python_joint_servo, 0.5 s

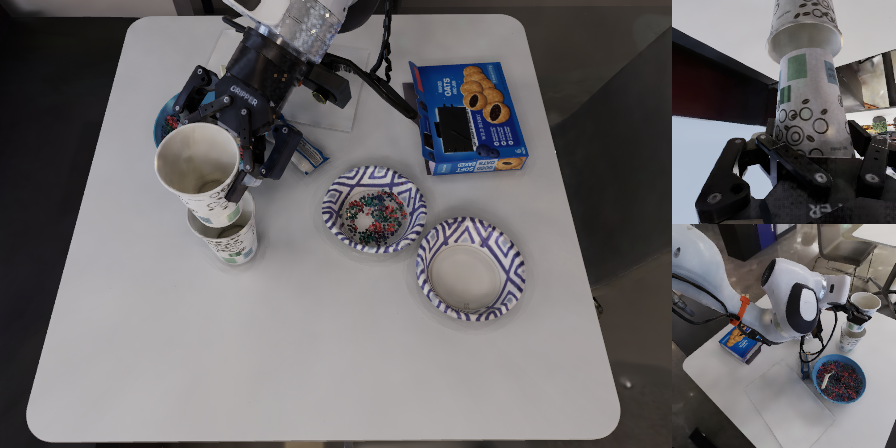R joints 19 62 -53 -98 -10 192 62, 760 -342 205, 57 -61 -55, 72 69 0, 82. Camera 1069 -230 669, -45 5 -89, 12 99 0
arm.servo_j([0.324, 1.076, -0.919, -1.716, -0.176, 3.359, 1.089])
arm.gripper.move(0.082)

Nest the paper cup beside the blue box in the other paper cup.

arm.servo_j([0.317, 1.205, -0.920, -1.678, -0.101, 3.404, 1.123])
arm.gripper.move(0.083)
